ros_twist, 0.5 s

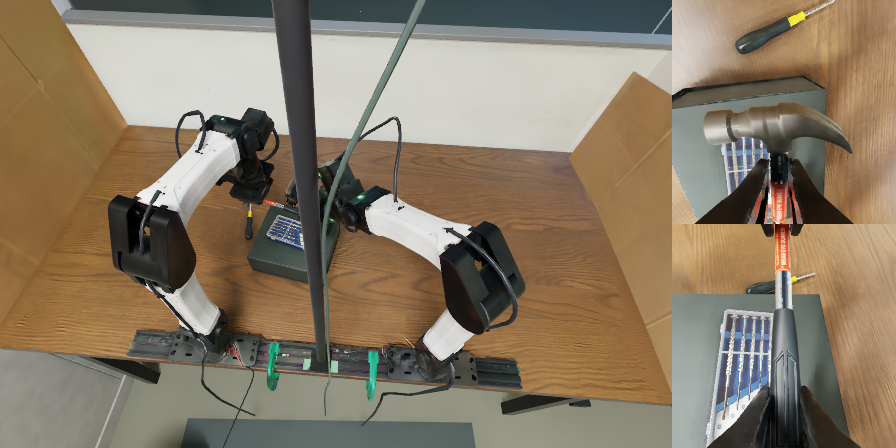R 296 70 174, 33 64 -70, 94 -27 20, 15. L 322 180 191, 19 0 -98, 95 -26 19, 9. Camera -183 -36 847, 56 3 -83, 8 -100 1

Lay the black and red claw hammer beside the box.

right_twist: {linear: {x: 0.002, y: 0.002, z: 0.011}, angular: {x: 0.01, y: 0.00, z: -0.03}}
right_gripper: {position: 0.000}
left_twist: {linear: {x: -0.016, y: -0.008, z: 0.063}, angular: {x: 0.00, y: 0.01, z: -0.04}}
left_gripper: {position: 0.046}
